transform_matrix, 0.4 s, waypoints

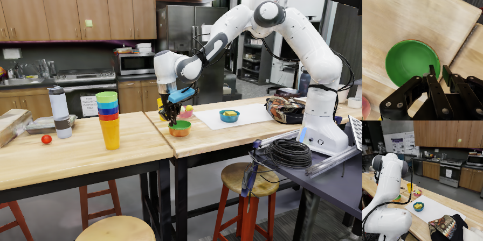R 425 494 80, 0 -14 -99, -22 97 -14, 22. Camera -532 1053 510, 79 -50 -35, -54 -84 -1
matrix: -0.975 -0.222 0.001 0.425 -0.220 0.965 -0.142 0.494 0.030 -0.139 -0.990 0.080; gripper: 0.022

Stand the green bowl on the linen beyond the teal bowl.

matrix: -0.976 -0.219 0.023 0.432 -0.220 0.966 -0.136 0.499 0.008 -0.137 -0.990 0.065
